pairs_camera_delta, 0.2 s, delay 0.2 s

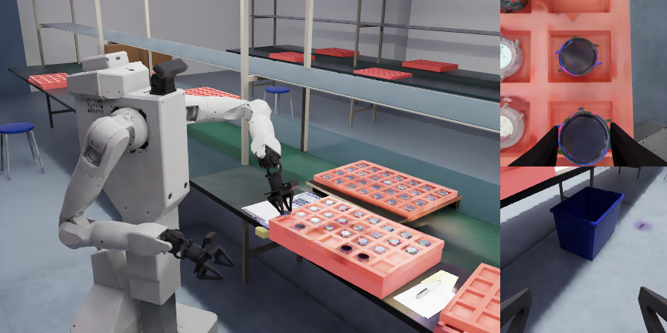R -83 352 1671, 88 43 -22, -38 32 -87, 89. L 139 173 1940, 31 95 -5, -76 22 -61, 42. Base. Camera 952, 0 -94 -34

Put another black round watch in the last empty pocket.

R: position x=+0 y=+0 z=+0 | L: position x=-1 y=+9 z=+3 rotation rx=-0.4 ry=-0.3 rz=+0.1 grip=-8 | base forward=+0 left=+0 turn_left=+0.0
